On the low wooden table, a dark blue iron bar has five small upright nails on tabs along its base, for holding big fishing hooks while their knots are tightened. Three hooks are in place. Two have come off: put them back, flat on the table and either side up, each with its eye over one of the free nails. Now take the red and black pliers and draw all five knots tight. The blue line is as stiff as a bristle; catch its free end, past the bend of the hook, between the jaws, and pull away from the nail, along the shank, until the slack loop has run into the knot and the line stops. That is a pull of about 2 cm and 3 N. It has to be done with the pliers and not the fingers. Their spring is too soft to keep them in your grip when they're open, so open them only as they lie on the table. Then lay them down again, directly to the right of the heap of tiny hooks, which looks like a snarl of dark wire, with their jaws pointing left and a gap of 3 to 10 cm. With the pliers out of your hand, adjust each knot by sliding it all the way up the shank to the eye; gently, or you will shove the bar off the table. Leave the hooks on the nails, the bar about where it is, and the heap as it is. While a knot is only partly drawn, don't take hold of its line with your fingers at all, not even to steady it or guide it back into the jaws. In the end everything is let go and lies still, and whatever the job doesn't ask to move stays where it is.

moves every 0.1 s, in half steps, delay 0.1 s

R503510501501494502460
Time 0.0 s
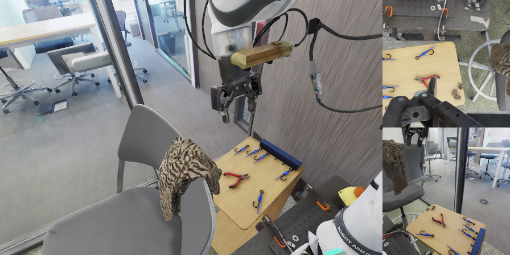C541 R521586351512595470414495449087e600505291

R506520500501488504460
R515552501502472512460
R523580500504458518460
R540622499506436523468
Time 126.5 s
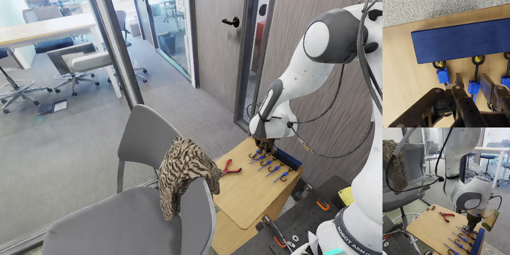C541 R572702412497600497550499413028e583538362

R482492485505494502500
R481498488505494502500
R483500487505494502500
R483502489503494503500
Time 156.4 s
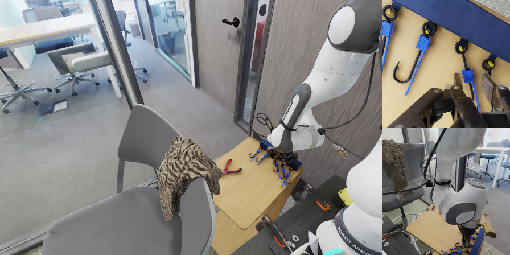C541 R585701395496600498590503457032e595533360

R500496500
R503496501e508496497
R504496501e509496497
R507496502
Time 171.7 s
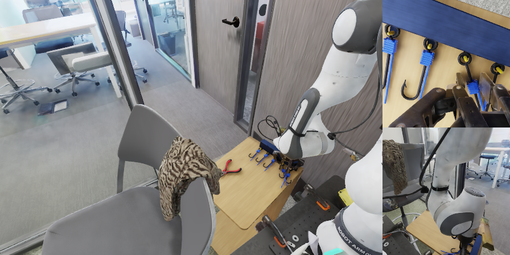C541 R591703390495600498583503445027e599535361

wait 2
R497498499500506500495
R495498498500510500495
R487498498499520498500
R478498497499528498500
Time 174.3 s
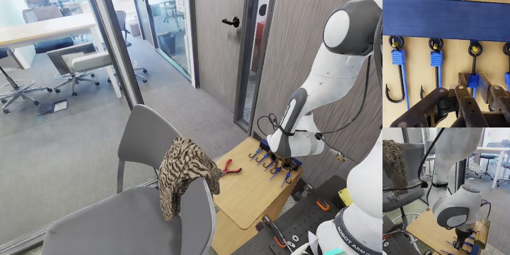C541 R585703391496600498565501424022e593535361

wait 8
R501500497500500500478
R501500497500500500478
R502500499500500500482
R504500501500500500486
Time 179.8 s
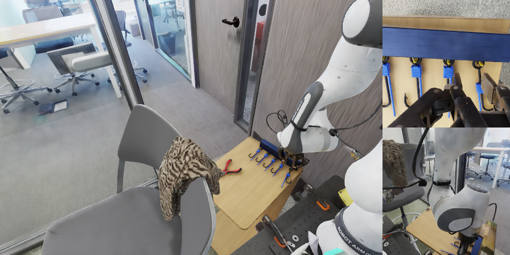C541 R595698388497600498566500425032e600530357

R490502459503490501500
R488508472503492501500
R488508477501492502500
R486506479501492502500
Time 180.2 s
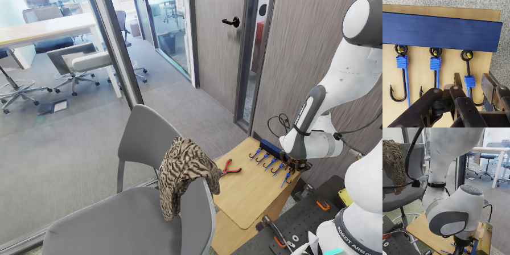C541 R595699384497600498568501426032e600530357

R487510481501494502500
R486514486503494501500
R486518486503494501500
R487524488501494502500
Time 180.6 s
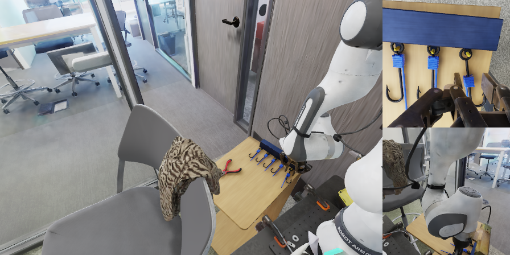C541 R595701383496600498568501426032e600532359

R487518488501494502500
R486512490501494502500
R487506492501494502500
R487502492503494501500
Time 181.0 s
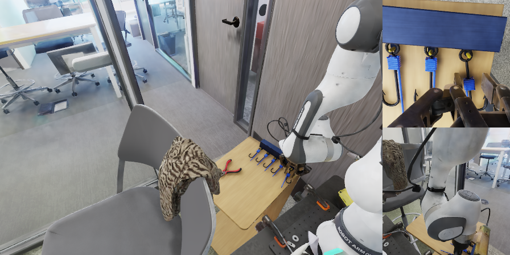C541 R595703382496600498568501426032e600534361

R487498492503494501500
R488498489503494501500
R487498488
R487498488
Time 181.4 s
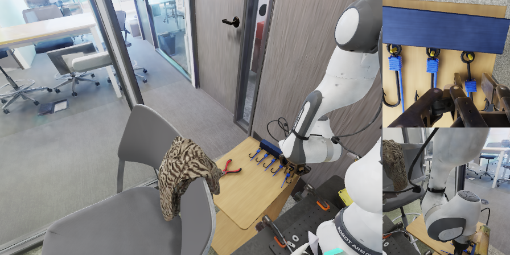C541 R595704382496600498569502427032e600535361

R490496489
R493496492
R497496497
hold
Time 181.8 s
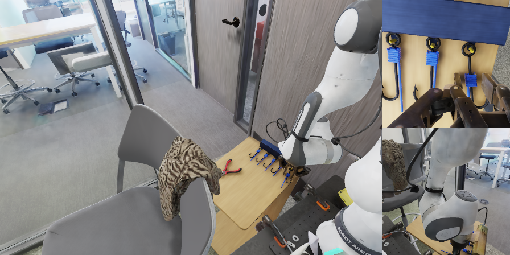C541 R593704381496600499570502429032e600535361

R501496502
R503496501
R503496501
R503496501
R503496501
R503496501
R503496501
hold
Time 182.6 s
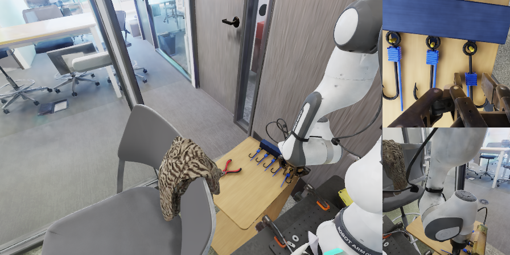C541 R593704381496600499570502428032e600535361

hold
hold
hold
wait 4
R497500503498498501468
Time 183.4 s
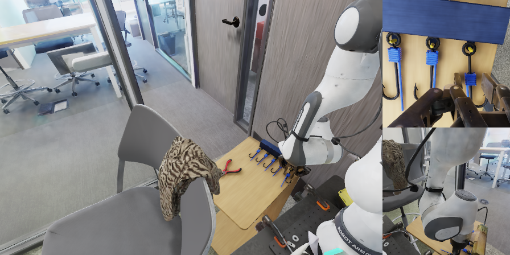C541 R594703381496600499570502428032e600534361

R495500504498500501468
R498502507498500501472
R501502508497500499483
R507502513497500499486
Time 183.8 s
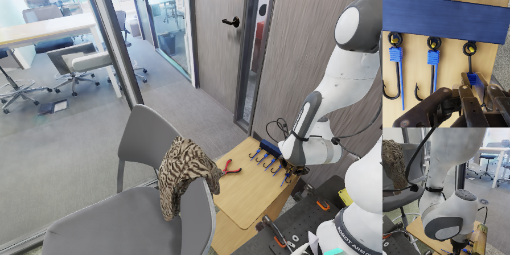C541 R593703381496600499570502428015e600534361

R512504517497500499486
R516504522497498499486
R521506524
R525506529
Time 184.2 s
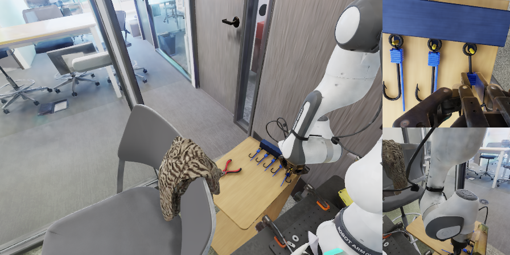C541 R594703382496600499570502429015e600534361

R528506532
R528504532
R525504529
R521504524
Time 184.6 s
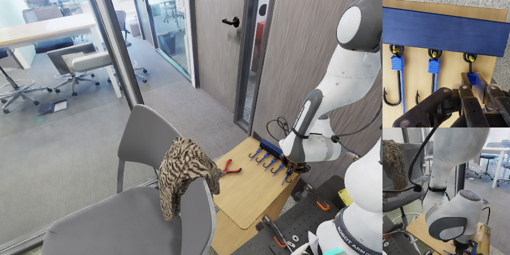C541 R596703384496600498570502429015e601534361

R516506522
R515506518
R515506518
R513506519
R515506518
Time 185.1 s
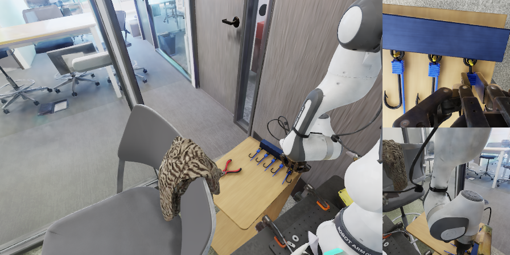C541 R596703384496600498570501429015e601534360

R512506517
R508504512
R502506506
R502504506
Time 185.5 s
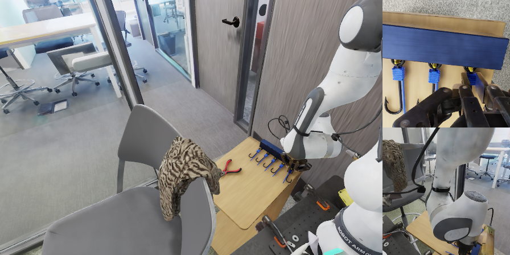C541 R598703386496600497570501429015e602534360

R502504506
R500504506
R500504506
R499504504
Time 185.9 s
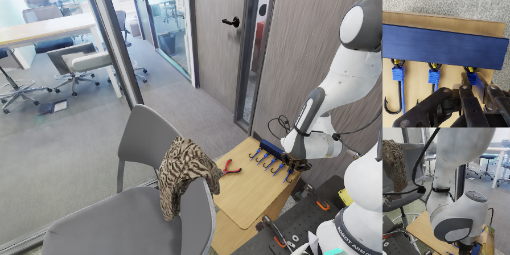C541 R598703386496600498571501429015e602534360

R499504504
R498502505
R498502505
R498500501503502501517
R497496497503502501517
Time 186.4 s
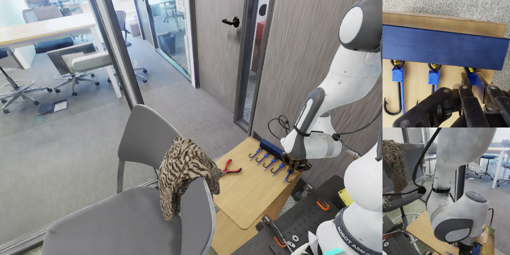C541 R598703386496600497571501429014e602534361

R497488497503502501517
R493482487501500502507
R491470480
R488456479
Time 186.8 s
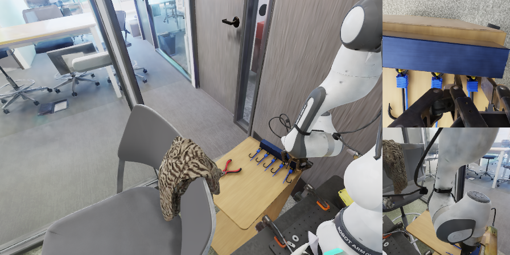C541 R600703388496600499570502429032e603534360

R488450477
R485448469
R475446466
R469446466
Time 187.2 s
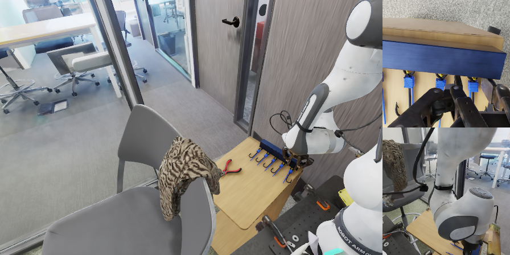C541 R600699391496600500570503429031e604531358

R452430472494500502540
R438416475494500502540
R429404478494502500540
R425396480496502499540
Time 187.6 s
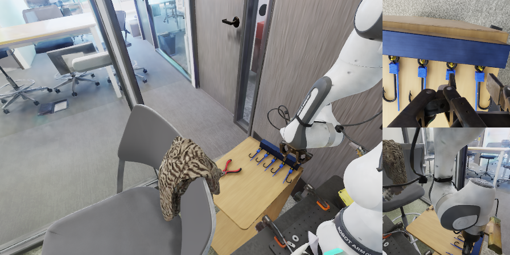C541 R596692393496600500571503430049e602525352

R436408474496502499533
R444424467496504499524
R462450458496504499514
R473472454494504500505
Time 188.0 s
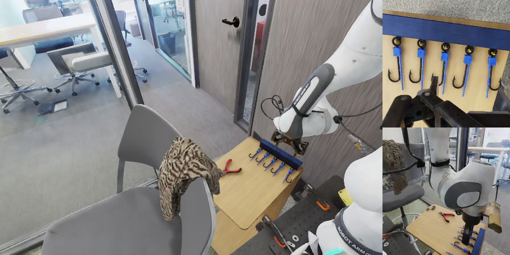C541 R589680397496600501572503430085e599518343

R481486452494504502500
R482494453494504502500
R482494455494504502500
R483494457494504502500
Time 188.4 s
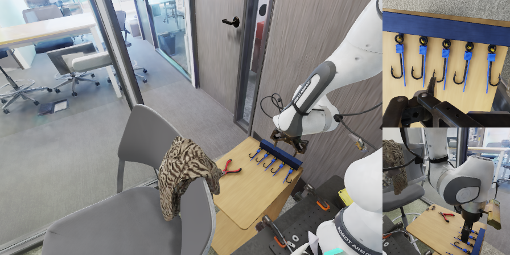C541 R588679396496600500571503430088e598516340

R485492463
R491492475
R495492487
R499496496
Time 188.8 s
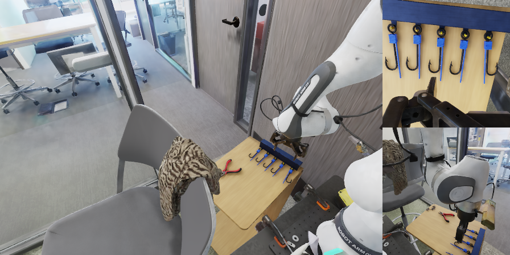C541 R586678391495600498570502428088e597515338

hold
R499502504
R499504504
R501504504
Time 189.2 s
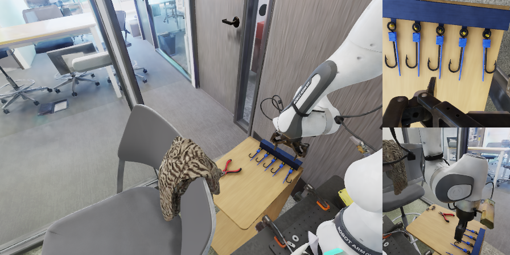C541 R586677390496600498570502429088e597515337

R501504504
R501504504
R501504504
R501504504
R501504504
R501504504
R501504504
R501504504
R499504504
R499504503
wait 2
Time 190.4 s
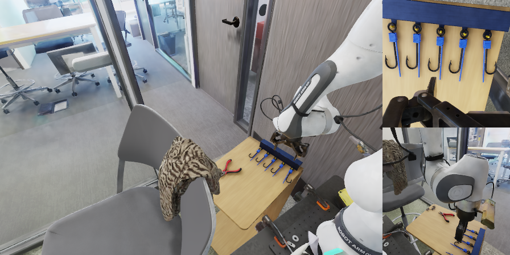C541 R586678391496600498570502429088e597515337

hold
hold
hold
hold
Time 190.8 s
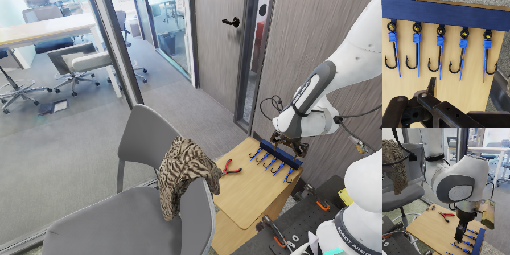C541 R586678391496600498570502429088e597515337

hold
hold
hold
hold
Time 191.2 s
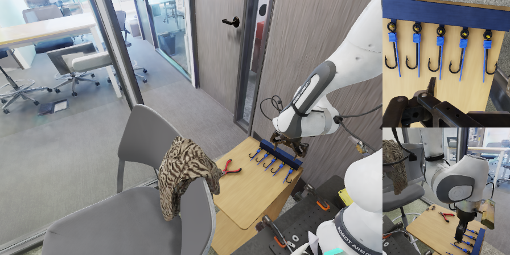C541 R586678391496600498570502429088e597515337

hold
hold
hold
hold
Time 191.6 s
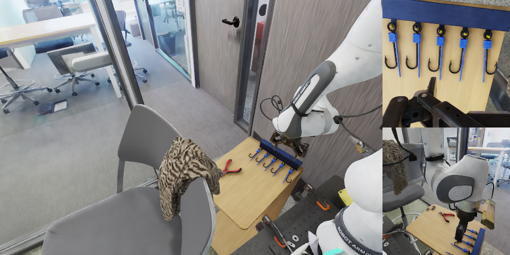C541 R586678391496600498570502429088e597515337

hold
hold
hold
hold
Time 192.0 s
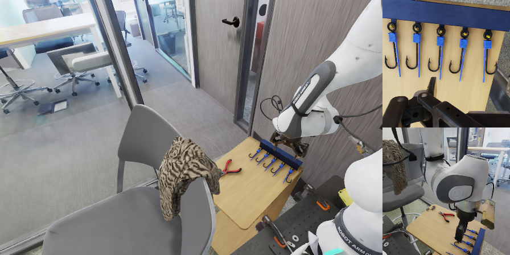C541 R586678391496600498570502429088e597515337

done
